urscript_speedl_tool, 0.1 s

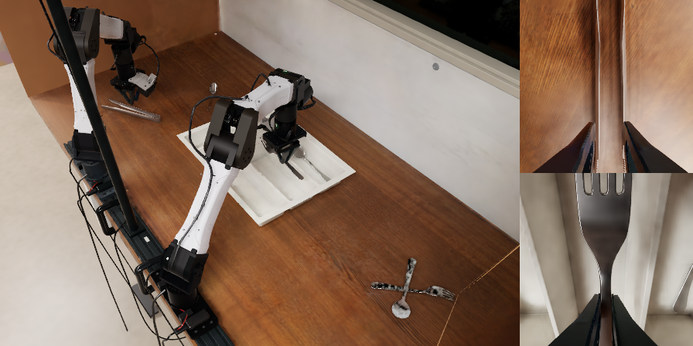R 54 899 983, -1 100 -3, 82 2 57, 9. L -431 930 1313, 0 100 -3, -44 -2 -90, 23. Camera 987, -1 70 72, 100 1 0

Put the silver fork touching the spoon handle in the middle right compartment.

speedl(in_tool([0.004, 0.020, 0.083, -0.05, 0.03, 0.00]), a=5) # right
rq_move(242) # right
speedl(in_tool([0.003, 0.006, 0.062, 0.00, 0.00, 0.00]), a=5) # left
rq_move(102) # left
